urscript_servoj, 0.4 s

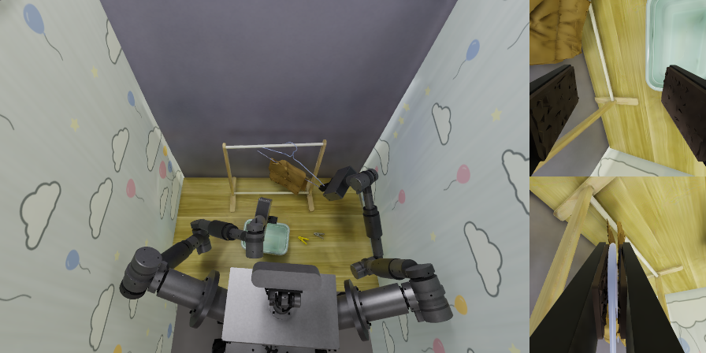R joints -67 114 -93 120 20 -109 -26, 504 -190 240, 26 44 -86, -87 49 -1, 5. L joints 32 114 -43 -118 -15 133 12, 319 65 325, 51 -9 -86, -84 15 -52, 55. Camera -153 48 1424, 51 2 -86, 6 -100 1
servoj([-1.1722, 1.9875, -1.6274, 2.0951, 0.3507, -1.8998, -0.4487]) # right
rq_move(240) # right
servoj([0.5544, 1.9838, -0.7558, -2.0573, -0.2560, 2.3295, 0.2060]) # left
rq_move(76) # left

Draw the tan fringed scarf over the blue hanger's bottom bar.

servoj([-1.1798, 1.9882, -1.6263, 2.1019, 0.3521, -1.8909, -0.4500]) # right
rq_move(75) # right
rq_move(75) # left
